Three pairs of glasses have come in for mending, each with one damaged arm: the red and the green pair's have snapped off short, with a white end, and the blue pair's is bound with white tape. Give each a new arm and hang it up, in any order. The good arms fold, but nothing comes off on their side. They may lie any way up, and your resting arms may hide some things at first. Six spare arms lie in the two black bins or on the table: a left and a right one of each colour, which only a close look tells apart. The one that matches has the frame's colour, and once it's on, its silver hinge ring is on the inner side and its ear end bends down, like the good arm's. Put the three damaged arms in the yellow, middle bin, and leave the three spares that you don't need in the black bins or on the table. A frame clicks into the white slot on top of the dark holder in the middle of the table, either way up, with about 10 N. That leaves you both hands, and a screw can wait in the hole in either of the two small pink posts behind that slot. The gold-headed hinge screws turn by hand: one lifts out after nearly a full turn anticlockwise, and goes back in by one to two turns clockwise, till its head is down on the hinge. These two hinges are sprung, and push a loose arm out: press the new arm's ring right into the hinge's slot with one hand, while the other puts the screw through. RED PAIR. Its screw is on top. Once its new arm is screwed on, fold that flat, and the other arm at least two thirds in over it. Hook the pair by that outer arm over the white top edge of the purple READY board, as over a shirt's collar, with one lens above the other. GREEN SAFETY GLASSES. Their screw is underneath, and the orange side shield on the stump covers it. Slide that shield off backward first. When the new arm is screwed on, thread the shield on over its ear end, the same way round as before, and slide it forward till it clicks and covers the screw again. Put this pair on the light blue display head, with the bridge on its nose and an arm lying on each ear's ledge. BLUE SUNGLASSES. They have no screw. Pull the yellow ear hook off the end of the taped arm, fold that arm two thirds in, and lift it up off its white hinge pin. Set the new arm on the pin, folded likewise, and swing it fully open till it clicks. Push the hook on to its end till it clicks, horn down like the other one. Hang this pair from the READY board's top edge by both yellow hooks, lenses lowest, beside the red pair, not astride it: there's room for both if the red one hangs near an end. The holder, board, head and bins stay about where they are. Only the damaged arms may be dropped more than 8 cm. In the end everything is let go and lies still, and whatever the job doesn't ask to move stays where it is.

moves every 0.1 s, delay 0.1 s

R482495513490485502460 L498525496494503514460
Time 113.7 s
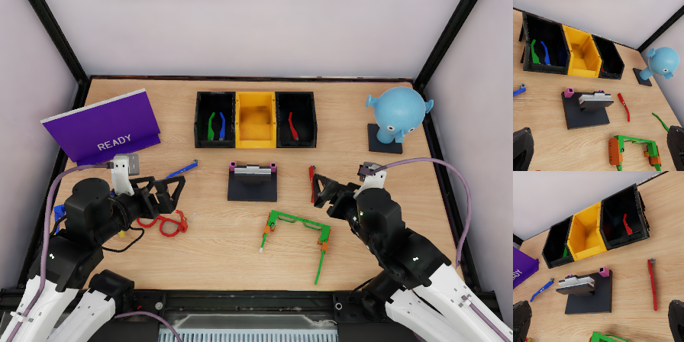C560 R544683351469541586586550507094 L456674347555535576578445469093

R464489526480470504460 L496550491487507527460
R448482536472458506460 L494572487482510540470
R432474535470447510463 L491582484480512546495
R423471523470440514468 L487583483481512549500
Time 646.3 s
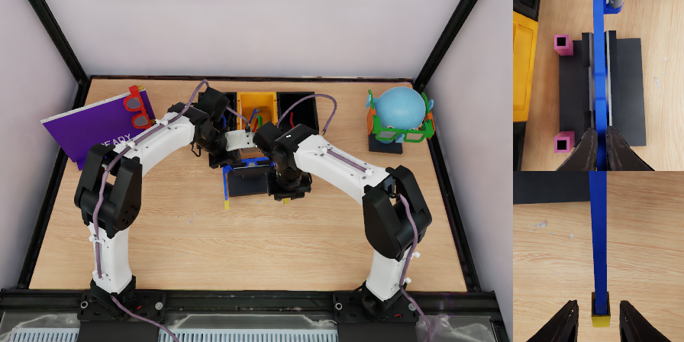C560 R521718357500600501599500510028 L492717383550587506509502400007

R501481499 L476542477486498514500
R501482499 L476541477487498514500
R500482499 L476542477486498514500
R501483499 L476542477486498514500
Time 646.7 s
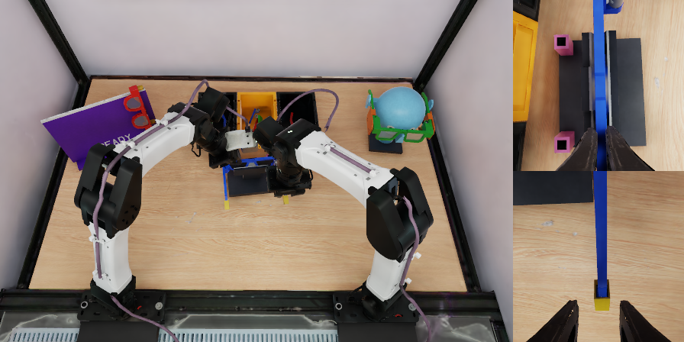C560 R521715357500600501599500510028 L492717383550587506509502400007

R501483498 L476542477487498514500
R501483499 L476541477487498514500
R501485499 L476542477486498514500
R501488499 L476542477486498514500
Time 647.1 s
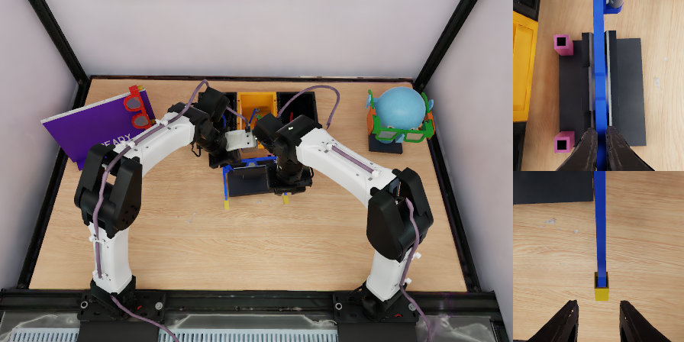C560 R521712357500600501599500510028 L492717383550587506509502400007

R501491499 L476542477487498514500
R500492499 L476541477487498514500
R500492500 L476542477486498514500
R500493500 L476542477486498514500
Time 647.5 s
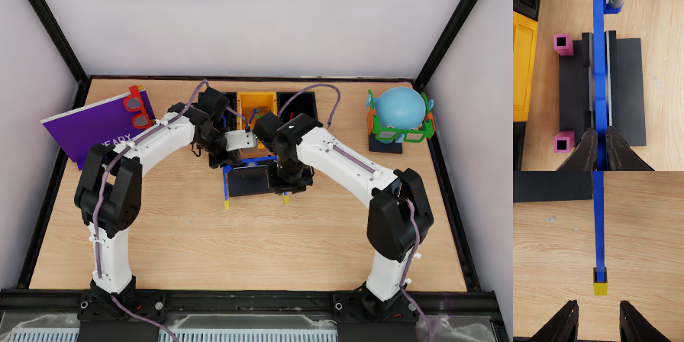C560 R521710357500600501599500510028 L492717383550587506509502400007

R500497499 L476542477486498514500
L476542477487498514500
L476542477487498514500
L476541477487498514500
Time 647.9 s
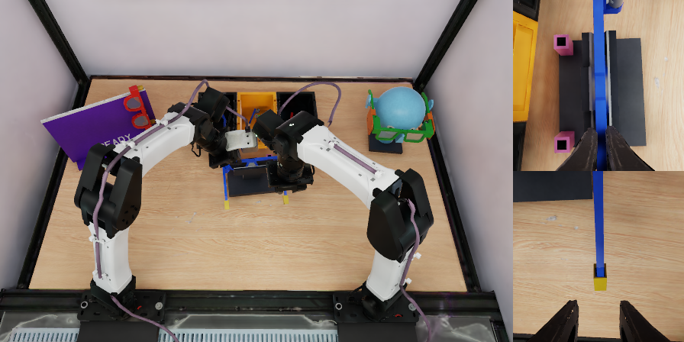C560 R521709356501600500599499510028 L492717383550587506509502400007

L476542477486498514500
L476541477487498514500
R510500503500501512472 L480535479488498512500
R520500506499502523472 L483529481489499510500
R530501508499503532485 L487523483491500508500
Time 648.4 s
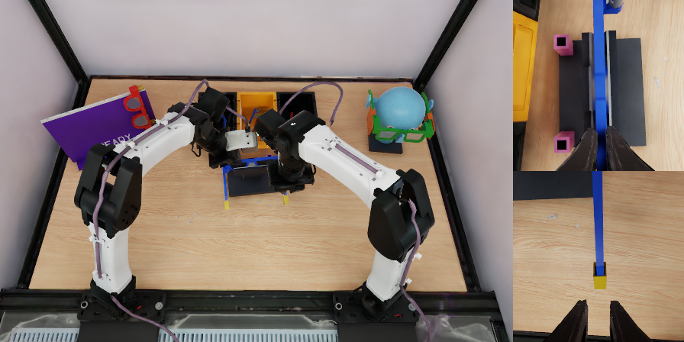C560 R523709357497600499600504509008 L492717383550587506509502400007

R527501510500501537500 L491517484492500506500
R514508516502498540500 L494511486494501504500
R505514520502496541500 L497505488495502502500
R496523531502496542500 L497506484494504502500
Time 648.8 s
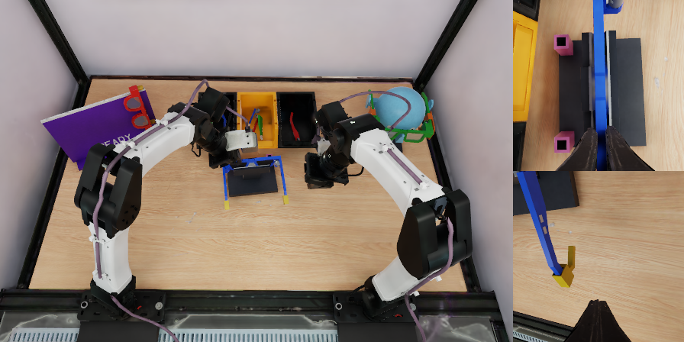C560 R537709361462592500592538498000 L492717383550587506509502400007

R489527540503496543500 L498507480493507502500
R480534543503496540500 L497507478492508502500
R475537540503496536500 L497507476492510502500
R467532530504496528500 L498507474492511502500
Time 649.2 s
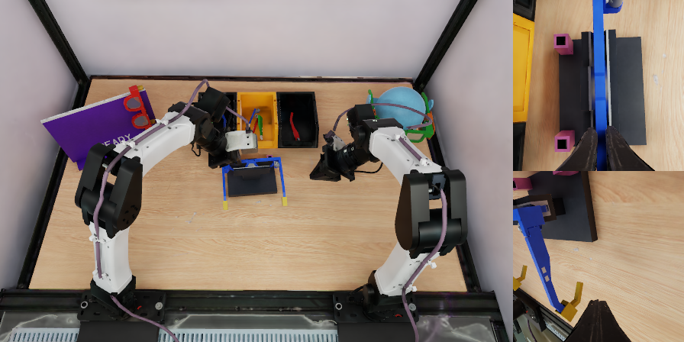C560 R538716371436577501577564495000 L492717382549587505505503400007

R462527523505497521500 L498507473491512501500
R459525514505497515500 L499507474491510501500
R456527508503497510500 L499507476491507501500
R460527503500498507500 L500506481492505500500
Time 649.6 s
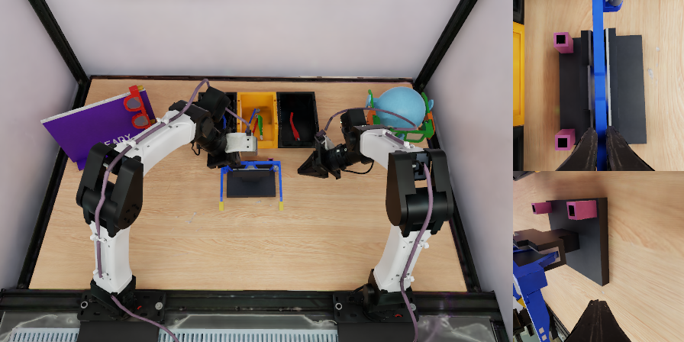C560 R530724379424565503565576499000 L492717381548588502498504400007

R465527501499499506500 L500505486494504500500
R477520499499500505500 L500504490496503499500
R485515497498500504500 L501502494498503499500
R491511496498500504500 L501503493498503499500
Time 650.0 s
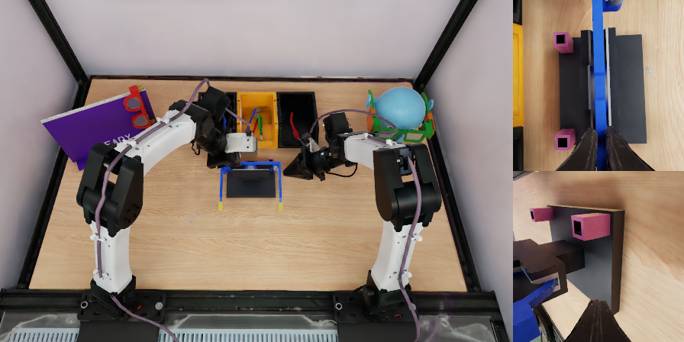C560 R522729381422563503563578501000 L492717381548588502497504400007

R493510494498500503500 L501503493498503499500
R493511493497499503500 L501503493498503499500
R493511492497499503500 L501503493498503499500
R494510492497498503500 L501503493498503499500
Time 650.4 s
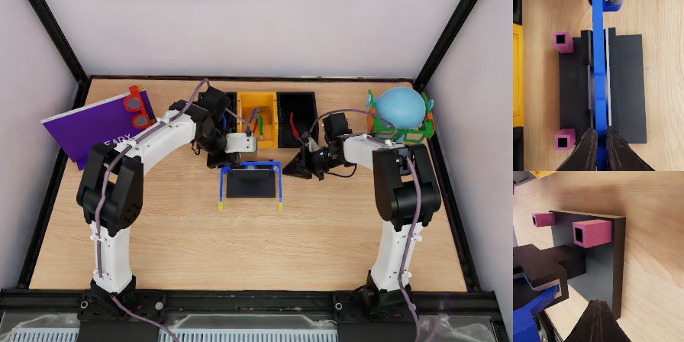C560 R521730381422562504562578500000 L491717381548588502497504400007

R495507494498498502500 L501503493497503499500
R497502497 L501503493498503499500
L501503493497503499500
L501503493498503499500
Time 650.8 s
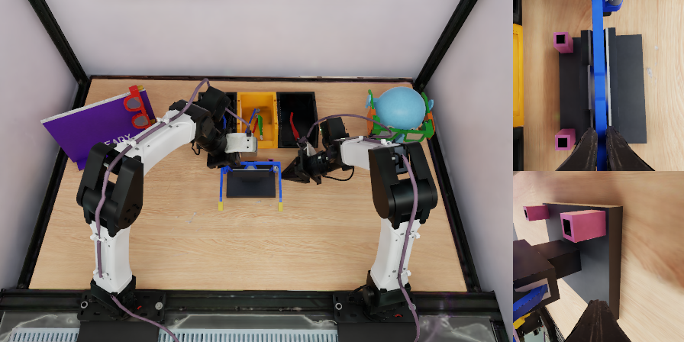C560 R520732380421561502561579499000 L491717381548588502497504400007

L501503493498503499500
L501503493498503499500
L501503493497503499500
L499502498498502500500
L498500502499501501500
L498500502
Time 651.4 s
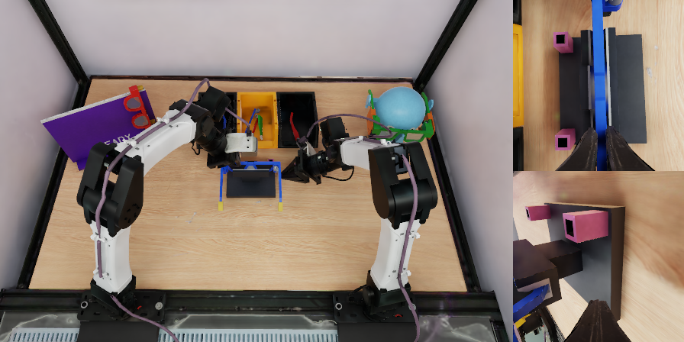C560 R520732380420561501561580499000 L491717381547588501497503400007

L498500501
L498500500501501500533
L498500499501501500533
L500499502501499499524
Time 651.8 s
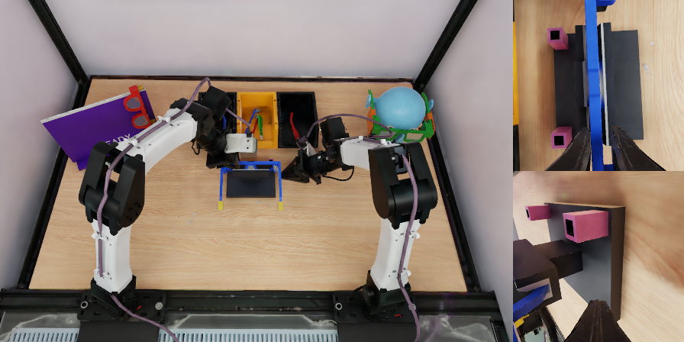C560 R520732380420561501561580500000 L490718379544590497495499400026

L507494511505498495500
L515487514507496498500
L522480514507495501500
L528474514506494505500
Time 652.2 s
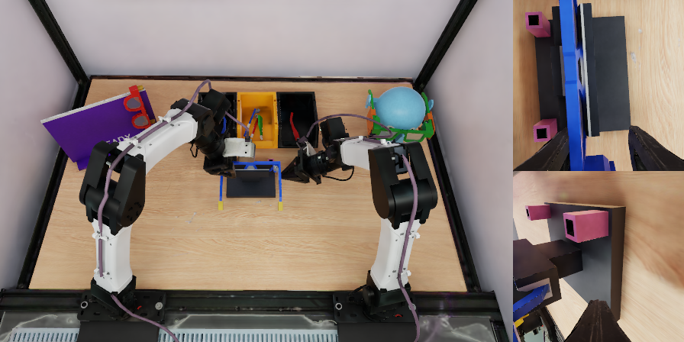C560 R520732380420561501561580500000 L489719377540591495494497400039

L532468513506493505500
L526472512505493501500
L516479512505493498500
L510485513504493496500
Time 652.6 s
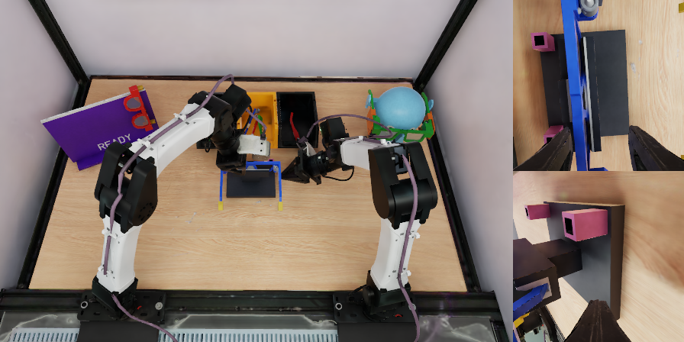C560 R520732379421561501561579499000 L495714377531595496494498400039

L509487514504494495500
L510487514505494495500
L510487514505494494500
L510488514505495494500
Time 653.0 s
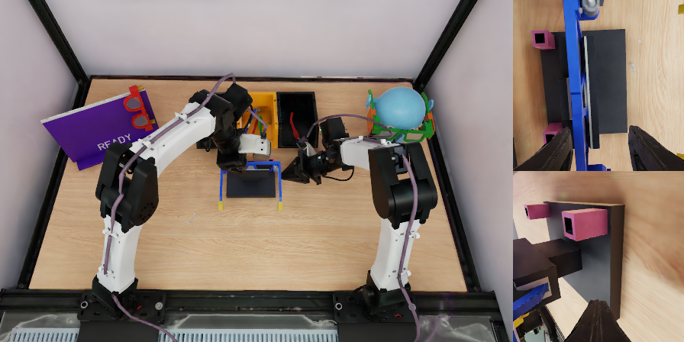C560 R520732379421561501561579499000 L494714377530595496496497400039

L509489513505497494500
L509490512506498495500
L507492510505500495500
L505494507504500497500
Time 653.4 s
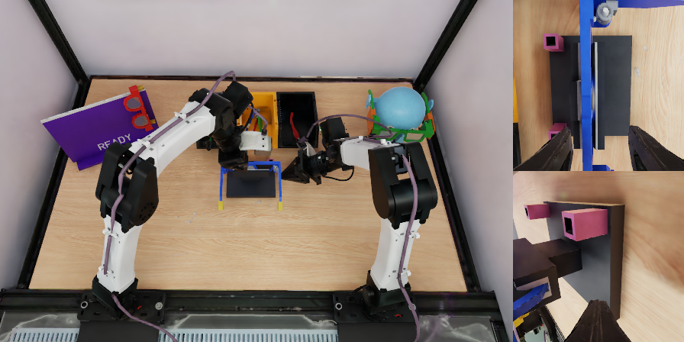C560 R520732379421561501561579499000 L496713379532595499500499400039

L503495504502501497500
L502495501
L501496500
L501496498
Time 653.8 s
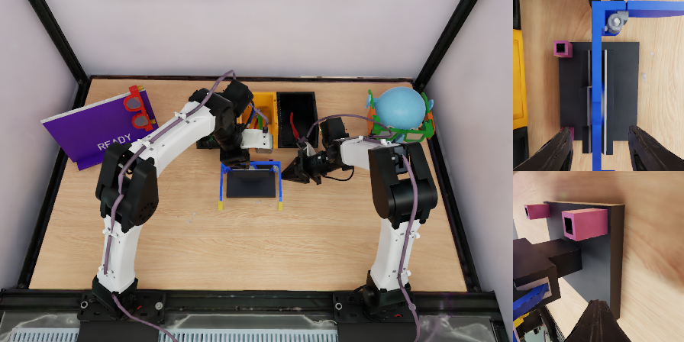C560 R520732379421561501561579499000 L497712380533594501500501400039

L501497498
L500497499
L500497499
L499498499
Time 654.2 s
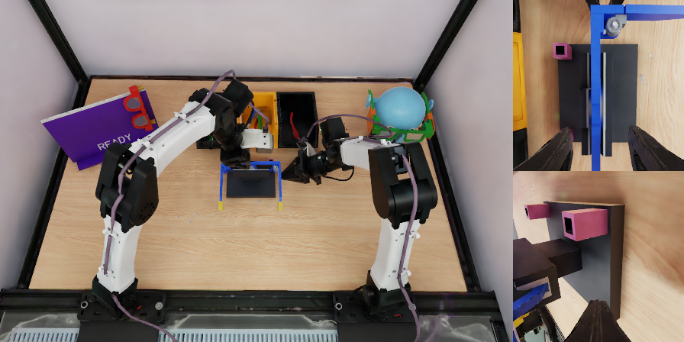C560 R520732379421561501561579499000 L497712380534594501500501400039

L499498499
L499499499
L499499498
L499499498
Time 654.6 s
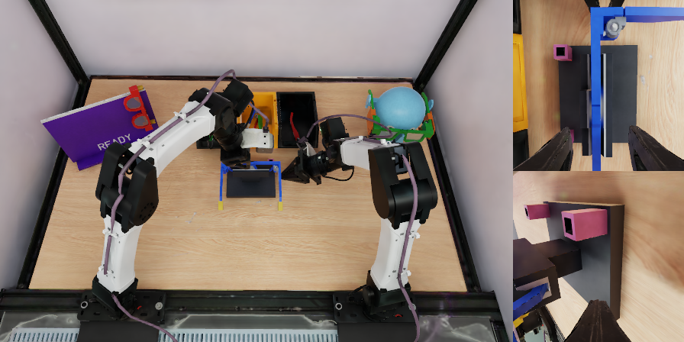C560 R520732379421561501561579499000 L497712380535594501500501400039

hold
hold
L499502499
L499503499
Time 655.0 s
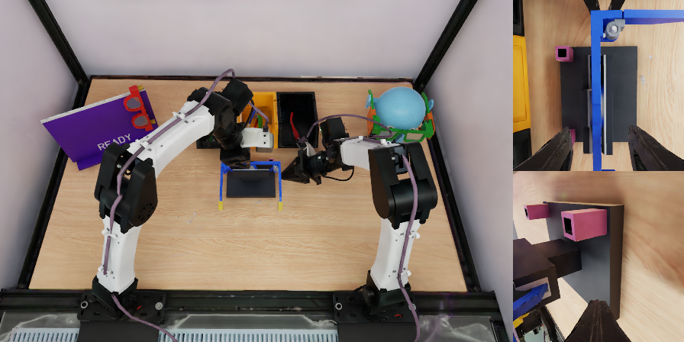C560 R520732379421561501561579499000 L497711380535594501499502400039

L499503499
R494503503 L502509501497499502500
R489507504500499500500 L505515504495499502500
R484510506 L507520504495499502500
R482513509500498500500 L508527505495498502500
R484516510 L505528501495498503500
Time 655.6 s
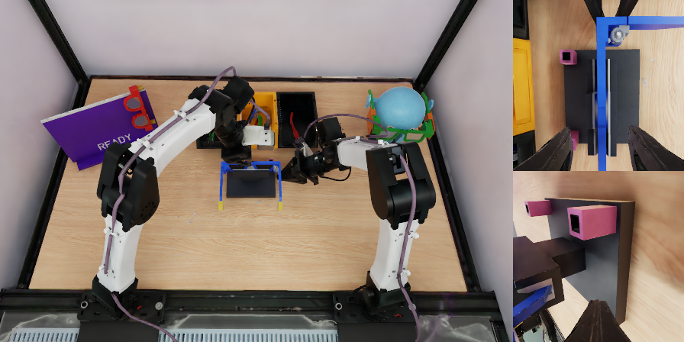C560 R517732379421561500561579501000 L498711381535594501499501400039

R487518509 L504522501496498502500
R494520504497502498500 L504518501497498501500
R499521502496502496500 L504517501497498501500
R503523500496503495500 L504517501497498501500
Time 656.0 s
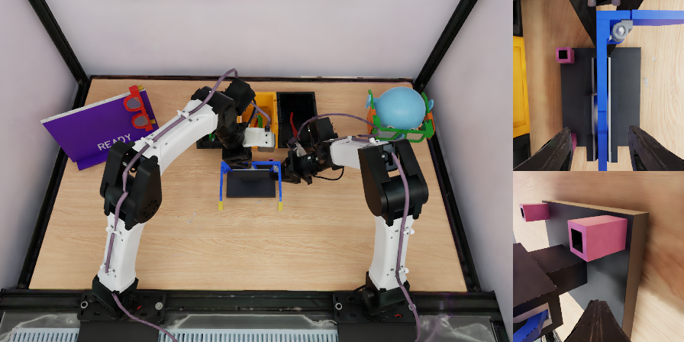C560 R514734380421562499562579502000 L498713382535594500499500400039

R505524499495503495500 L503517500497498501500
R505523498495502495500 L503517499497499502500
R504521497495502496500 L502513499497499501500
R504522496495502496500 L500508498
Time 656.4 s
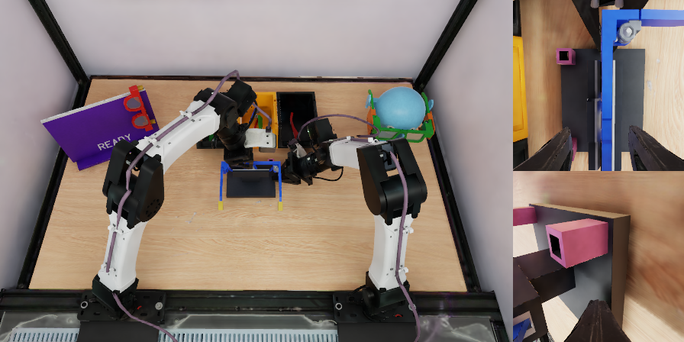C560 R515737380424564499564576500000 L499715382534594499500499400039

R504522494494502496500 L499503498
R505524493493502495500 L498500499
R506526493493502495500 L498500499
R506526493493502495500 L499499499500500500461
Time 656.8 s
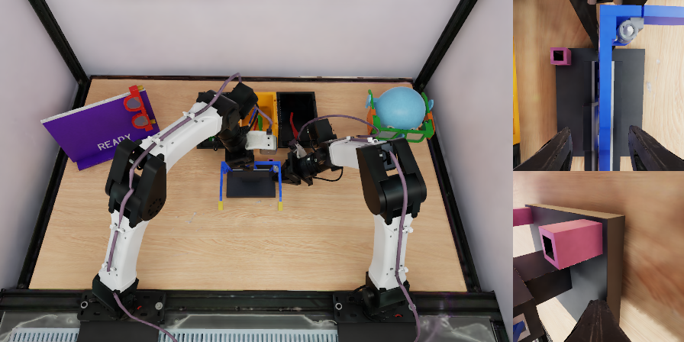C560 R515737380424565499565576500000 L500717382534594498501497400039

R506526493493502495500 L499499499500500500461
R506526493493502495500 L499498500501500500476
R506526493493502495500 L499498501501500500494
R506526493493502495500 L499498500501500500494
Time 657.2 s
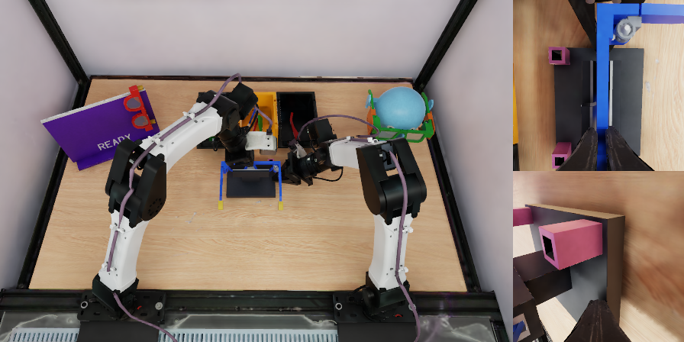C560 R515737380424565499565576500000 L499717381534594497501497400007

R506526493493502495500 L499498500501500500494
R506526493493502495500 L499498500
R506526493493502495500 L499498501
R506526493493502495500 L499498500
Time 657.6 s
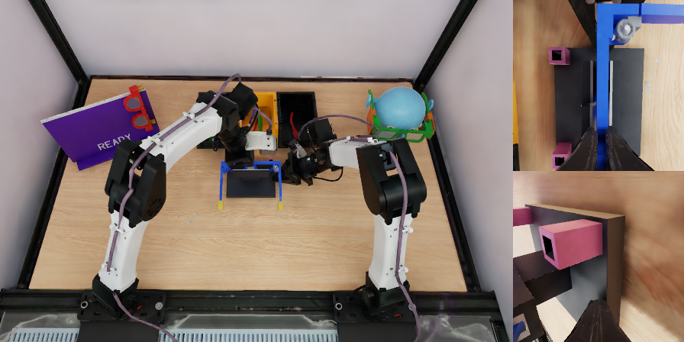C560 R515737380424565499565576500000 L499717381534594498501497400007

R506526493493502495500 L499498500
R506525492493502495500 L499498500
R506525492493502494500
R506525492493502494500 L499498500
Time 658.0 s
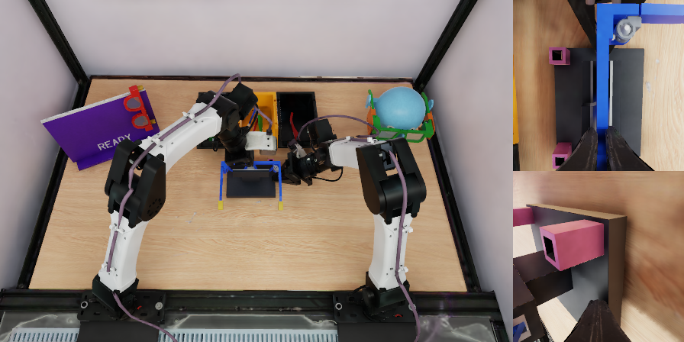C560 R515737380423564499564577500000 L499717381534594498501497400007

R507525492493502494500
R507525492493502494500
R507525492493502494500
R506525492493502494500
R506525492493502494500
R507525492493502494500
R507525492493502494500
R507525492494502494500
R506525492494502494500
R506525492494502494500
R507525492494502494500
R506525492494502494500 L501496501
R506525492494502494500 L502492502501500499494
R507525492494502494500 L503489503502500498494
R507525492494502494500 L505486504503500497494
R506525492494502494500 L506483504503500496494
R506525492494502494500 L507480505504500495494
R507525492494502494500 L507477505504500495494
R507525492494502494500 L507474505504500495494
R506525492494502494500 L505474504503500497494
R507525492494502494500 L502473502501500499494
R507525492494502494500 L501464502
R507525492494502494500 L501455501500500500494
R507525492493502494500 L503461500
R507525492493502494500 L504475498
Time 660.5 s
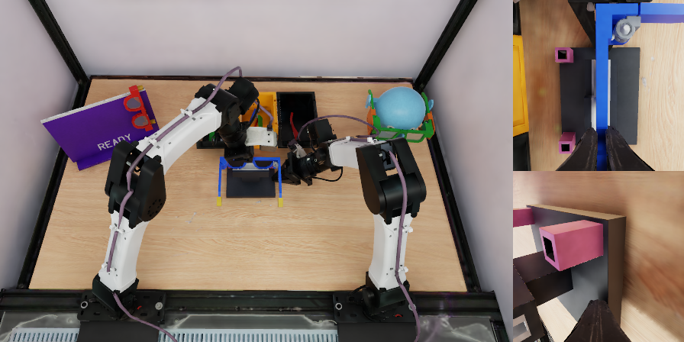C560 R514737380423564499564577500000 L499709382532595500500499400007

R507525492494502494500 L501496496497500499494
R507525492494502494500 L501502497497500499494
R507525492493502494500 L503501500
R507525492494502494500 L504501500
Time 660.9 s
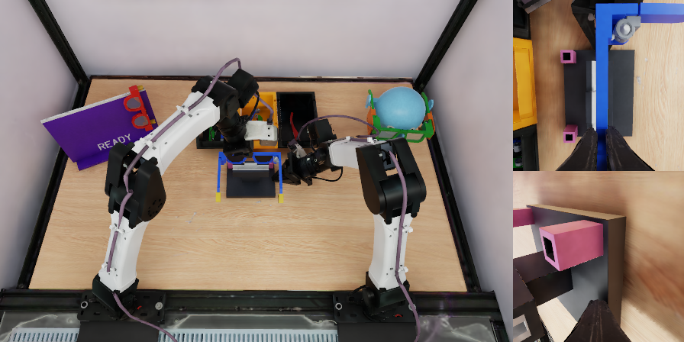C560 R514737380423564499564577500000 L499706381532595499500499400007

R507525492493502494500 L504501500
R507525492494502494500 L504501500
R507525492493502494500 L504501501
R507525492494502494500 L503501501
R507525492494502494500 L503501501
R507525492493502494500 L502501502
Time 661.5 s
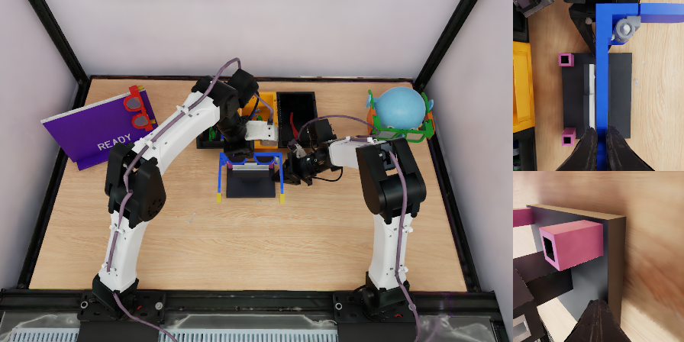C560 R514737380423564499564577500000 L499705381533594498500498400007

R507525492493502494500 L502501502
R507525492494502494500 L501501502
R507525492494502494500 L501501502
R507525492494502494500 L501501502
R507525492494502494500 L501501502
R507525492494502494500 L501501502
R507525492494502494500 L501501502
R507525492493502494500
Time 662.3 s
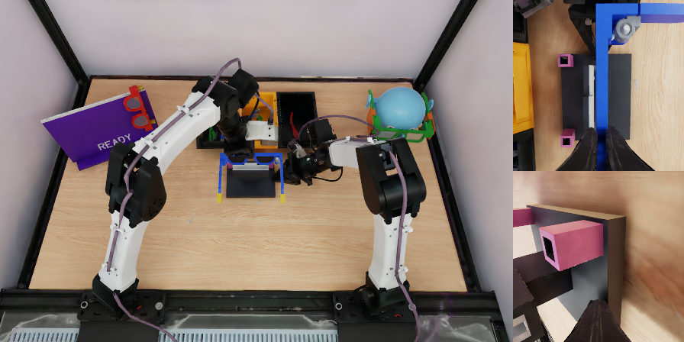C560 R514737380423564499564577500000 L500706381534594497500497400007

R507525492493502494500
R507525492493502494500
R507525492494502494500
R507525492493502494500
R507525492493502494500
R501512497497501499500 L491490494502490501494
R496500502500500503500 L482480488503481502494
R505491503500499504500 L465479478506463502494
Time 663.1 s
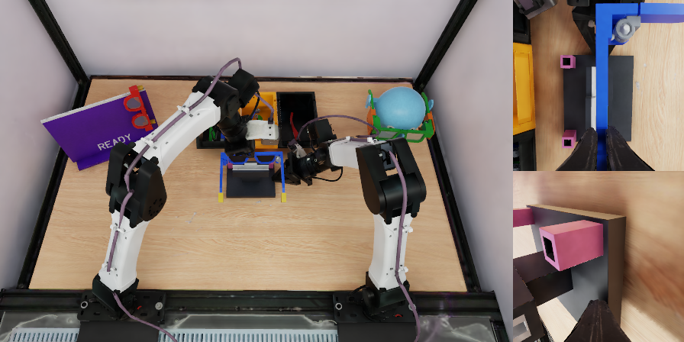C560 R514737380423564499564577500000 L500706381534594498504497400007

R514482504501499504500 L450475472511449502494
R527473504502500502500 L443478475516440499494
R536464503504501500500 L444481486519435497494
R545456501509504495500 L445490499520433493494
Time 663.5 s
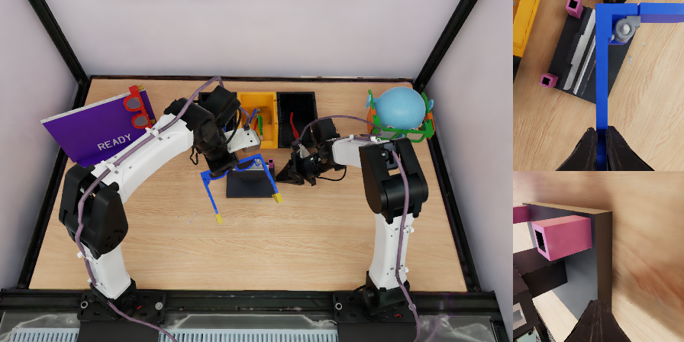C560 R519736380424565499565576498000 L485701370528595516544503410007

R548453499513506490500 L443497505520431491494
R552457495515507485500 L440500507521431488494
R555467489513509482500 L439496507523432485494
R557477487510510481500 L438493509527433482494
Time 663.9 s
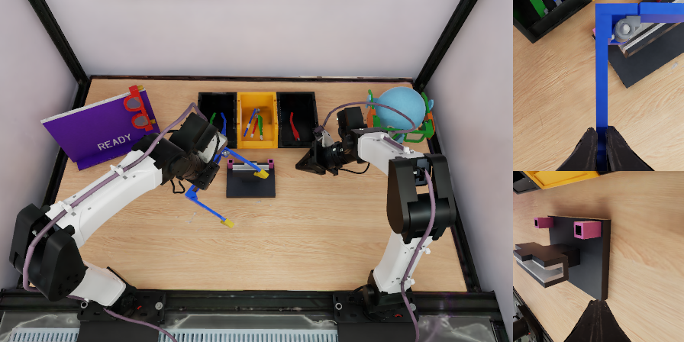C560 R532721382430570514571570505000 L470701367515589543588508453007

R557481487509510480500 L436492510529434480494
R557480489509510480540 L434494512531435477494
R558479489510510479540 L433494512532436476494
R558478489511510479540 L431494513535437474494
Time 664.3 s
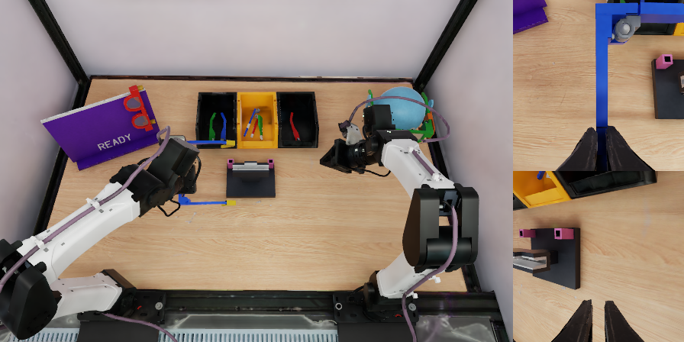C560 R548711380446579530583555504024 L454702366499577563599495508007

R559479488511511479522 L430492513537438473494
R558479488510511479517 L430492513540440472494
R559479489510511479507 L429491513542442472494
R557479490510510480500 L429492514545444471494
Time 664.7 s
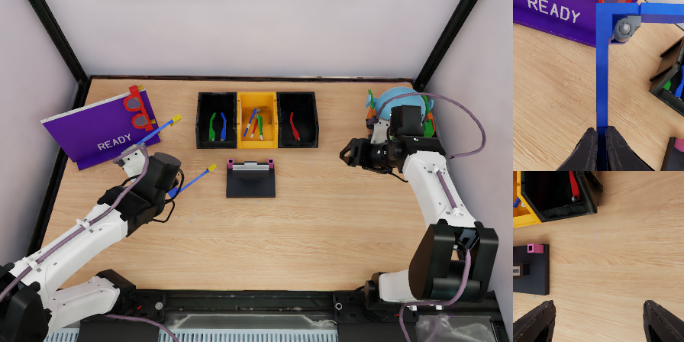C560 R565702378466582547593538501060 L437704369478562575577463553007

R556479491510510480500 L429492513547446471494
R557477491511510480500 L430492517550449471494
R558474492511510479500 L430493520551451471494
R560473492512510478500 L434494524550456474494
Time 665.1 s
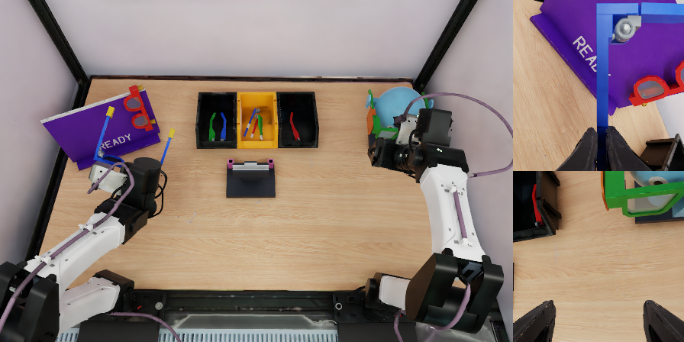C560 R581694375487580559598520493060 L418706374454544577532427561007

R559472494512510478500 L438492526549460476494
R542479498509507484500 L453487526539472485494
R525487503507504489500 L464483525529481491494
R512494506505501494500 L474477527521489497494
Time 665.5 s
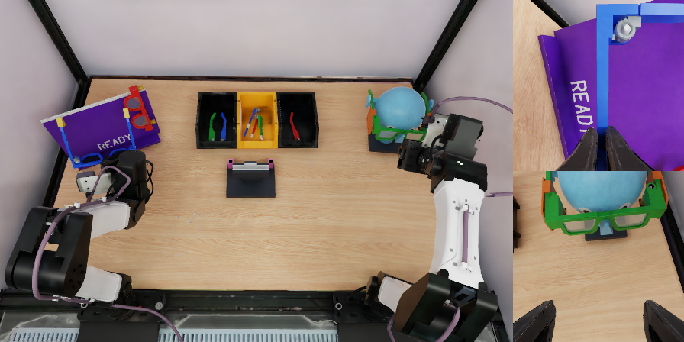C560 R596687372507575566599505485060 L402712382437533570497408540007

R507496507504500496500 L478474531516492499494
R506496506504500497500 L480481531511495501494
R505497506504500497500 L481488530507496501494
R505498505503500498500 L486491519505497502494
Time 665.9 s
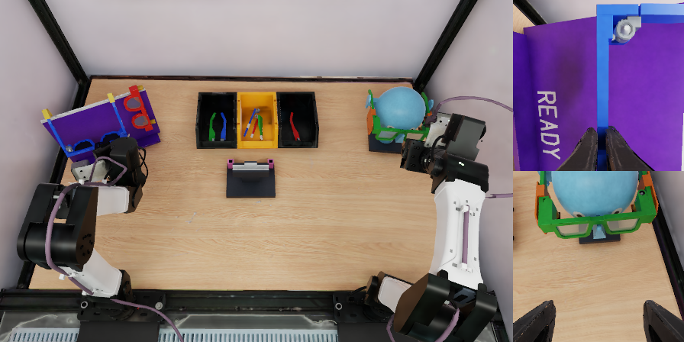C560 R597686372509574567599502485060 L396708392433527570491404528007

R503499504 L490491509503498502494
R502498502 L494490501503498503494
L494490498503498503494
L494490498503497503494
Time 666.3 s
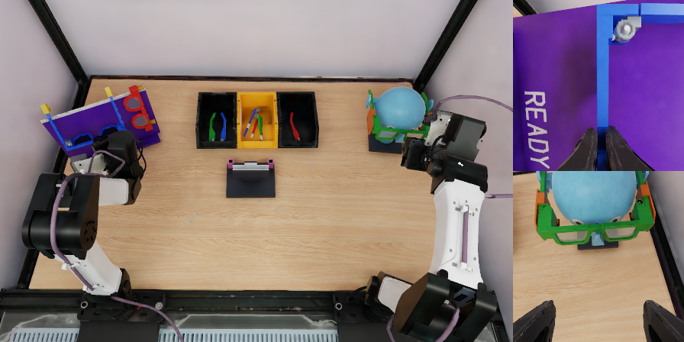C560 R598685374510572569599501485060 L395709397434527570490404527007

L494490497502497503494
L494492497501497503494
L494493497501497503494
L495494497501497502494
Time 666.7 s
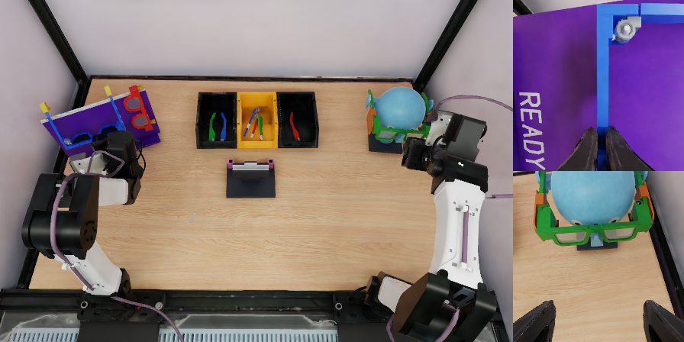C560 R598685374510572569599500485060 L394708397434525570491404525007

L496495497501498502494
L498497497
L499498498
L500499498
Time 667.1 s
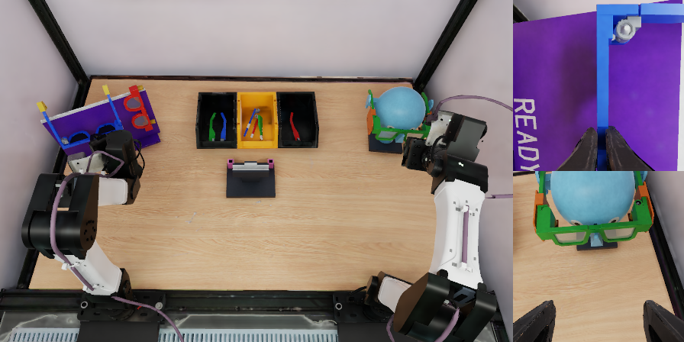C560 R598685374510572569599500485060 L393706397432523569492403525007

hold
hold
hold
L501502499
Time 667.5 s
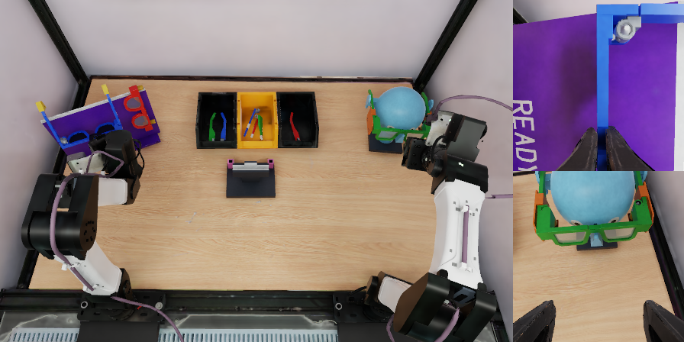C560 R598685374510572569599500485060 L393706396431522569493403524007

L501503499
L501503499
L501503499
L501503499
L501503499
L500503499
L500503499
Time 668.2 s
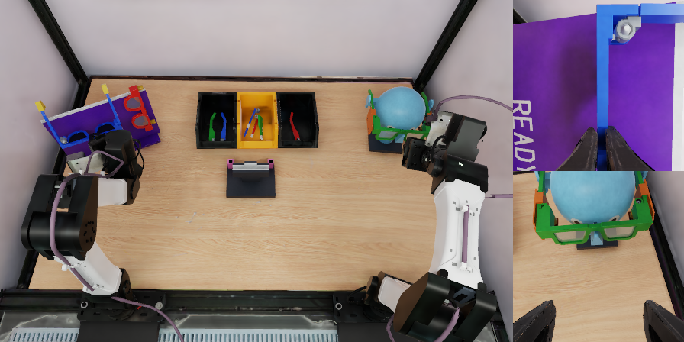C560 R598686373510572569599501485060 L393706396431522569493403524007

L501503499
L501509500500500498494
L501514501501500497494
L501521502501500497494
L501526503501500497494
L501525503
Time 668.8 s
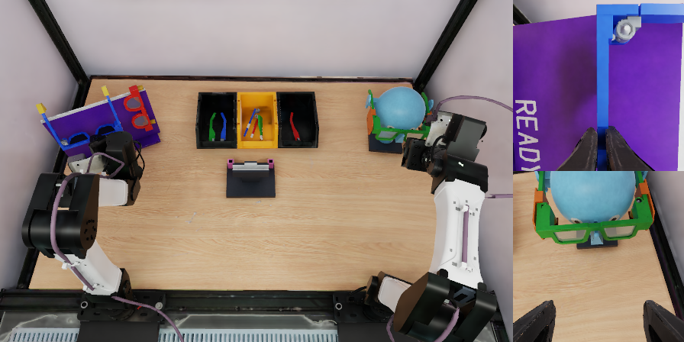C560 R598686373510572568599501485060 L393708396431523569492403524007

L501521503
L501515503503500498494
L501514504503500498494
L501514503
